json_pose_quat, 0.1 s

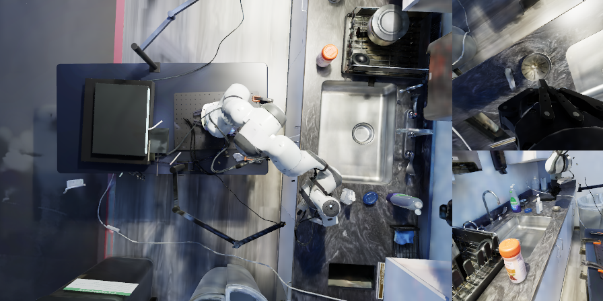R 430 -440 263, 9 -6 -99, 55 84 0, 1. Camera 47 -187 2157, -4 1 -100, 100 -3 -4
{"arm": {"position": [0.430, -0.440, 0.263], "rotation": [0.053, 0.285, 0.957, -0.017], "gripper": 0.001}}

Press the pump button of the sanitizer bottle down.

{"arm": {"position": [0.475, -0.435, 0.340], "rotation": [0.031, 0.269, 0.963, -0.011], "gripper": 0.000}}
